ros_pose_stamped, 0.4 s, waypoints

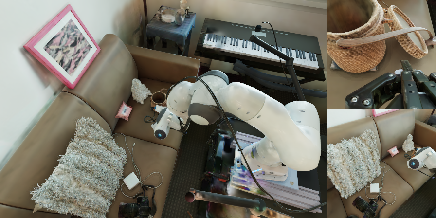R 530 -261 90, 8 -78 -62, -100 -6 -6, 0. Camera 376 363 1199, 15 -50 -85, -96 -29 0
pose: {position: {x: 0.5305, y: -0.2609, z: 0.0902}, orientation: {x: 0.645, y: -0.627, z: 0.336, w: 0.281}}
gripper: {position: 0.0000}

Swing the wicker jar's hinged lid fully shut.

pose: {position: {x: 0.5293, y: -0.2648, z: 0.0452}, orientation: {x: 0.671, y: -0.511, z: 0.427, w: 0.326}}
gripper: {position: 0.0001}
